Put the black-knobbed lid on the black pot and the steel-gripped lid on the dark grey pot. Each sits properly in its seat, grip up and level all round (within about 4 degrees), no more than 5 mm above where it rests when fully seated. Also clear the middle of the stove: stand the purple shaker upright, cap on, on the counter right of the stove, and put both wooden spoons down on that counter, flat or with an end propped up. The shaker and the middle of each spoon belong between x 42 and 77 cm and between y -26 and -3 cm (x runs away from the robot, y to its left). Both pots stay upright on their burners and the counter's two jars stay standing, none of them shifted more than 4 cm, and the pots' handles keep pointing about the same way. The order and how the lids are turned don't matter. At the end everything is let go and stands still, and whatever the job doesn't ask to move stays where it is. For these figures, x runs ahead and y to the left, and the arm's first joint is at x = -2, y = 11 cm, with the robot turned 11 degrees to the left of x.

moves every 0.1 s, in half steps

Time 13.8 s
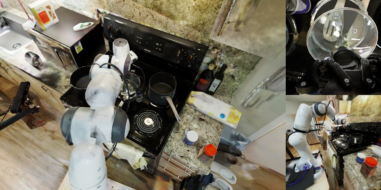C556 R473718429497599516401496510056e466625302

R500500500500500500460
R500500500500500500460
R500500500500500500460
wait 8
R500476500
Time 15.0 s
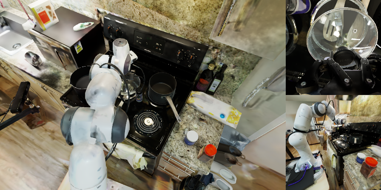C556 R473718429497599516401496510055e466625302

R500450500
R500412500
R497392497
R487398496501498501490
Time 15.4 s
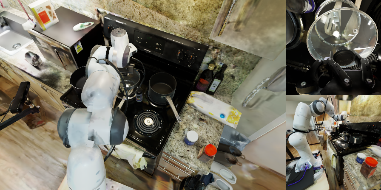C556 R473701429497598517401496509053e465622299

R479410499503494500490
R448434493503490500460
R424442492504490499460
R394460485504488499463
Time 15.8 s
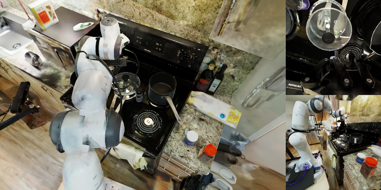C556 R461687428496598520400496502028e462619296

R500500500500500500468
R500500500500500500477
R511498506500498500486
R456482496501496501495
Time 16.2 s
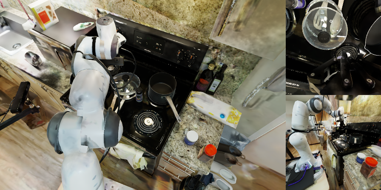C556 R457686429496598520400495501000e461618295

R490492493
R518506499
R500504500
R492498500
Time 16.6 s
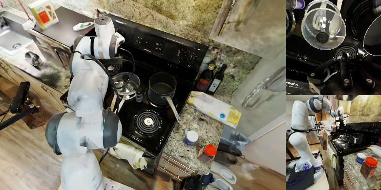C556 R457686428496598520400495501000e461618295

hold
R506500500
hold
hold
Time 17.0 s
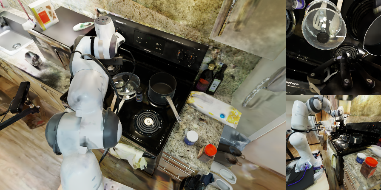C556 R458686428496598520400496501000e461618295

hold
hold
hold
R518518496499504499540
R538536490497506500540
